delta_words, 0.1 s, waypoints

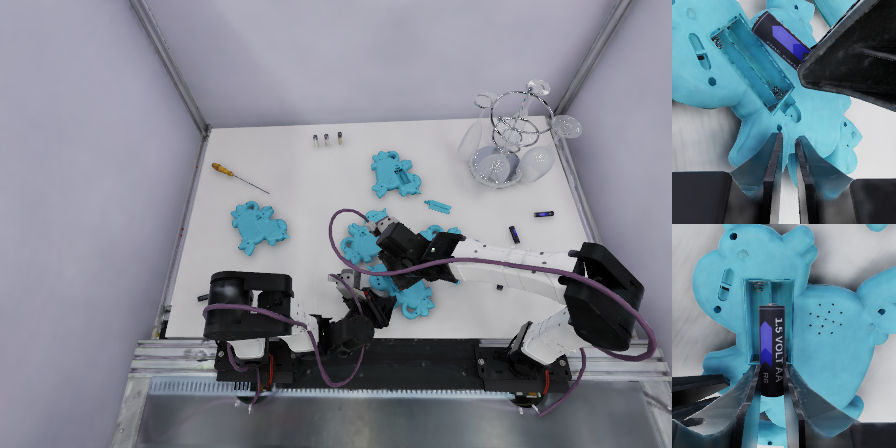R 94 864 328, -27 90 35, 84 4 54, 13. L 71 887 284, 55 29 78, 70 -67 -24, 8. Camera 934, -6 87 49, 100 6 0

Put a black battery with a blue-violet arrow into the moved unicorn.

R left 2 up 1 away 2 tipaway 0 close 13 L left 14 down 26 near 2 cw 2 tipleft 7 open 1
